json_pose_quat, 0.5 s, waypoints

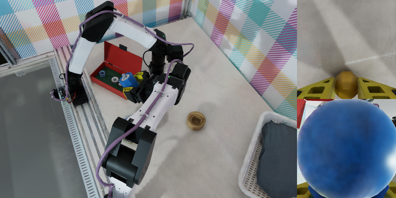R 192 56 230, -52 79 -33, -83 -56 -5, 50. L 361 175 18, 0 1 -100, -26 -97 -1, 22. Camera 46 -413 865, 23 50 -83, 91 -42 0
{"right": {"position": [0.192, 0.056, 0.230], "rotation": [0.290, -0.728, 0.367, 0.501], "gripper": 0.050}, "left": {"position": [0.361, 0.175, 0.018], "rotation": [0.003, -0.992, 0.129, 0.002], "gripper": 0.022}}

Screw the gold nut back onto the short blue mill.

{"right": {"gripper": 0.038}, "left": {"position": [0.356, 0.159, 0.133], "rotation": [-0.009, -0.998, 0.049, -0.034], "gripper": 0.016}}
